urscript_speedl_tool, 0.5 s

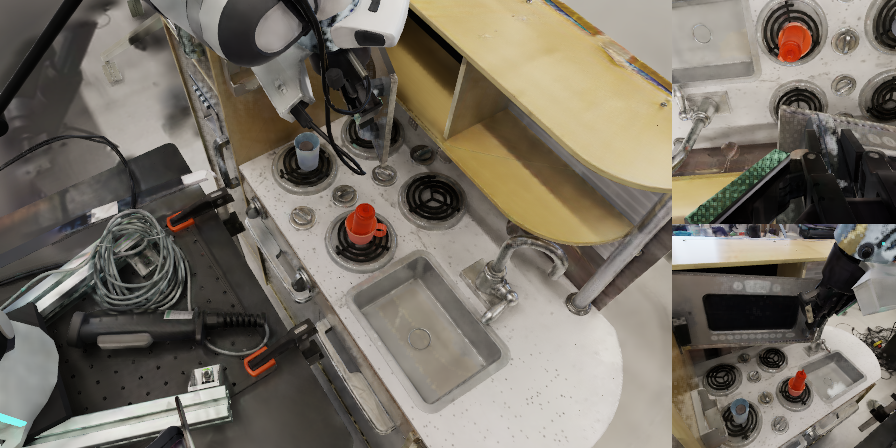R 32 560 526, 22 97 10, -46 1 89, 22. Camera 883, 0 85 53, 100 0 0

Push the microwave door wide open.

speedl(in_tool([-0.001, 0.003, 0.000, -0.01, 0.00, -0.01]), a=5)
rq_move(123)
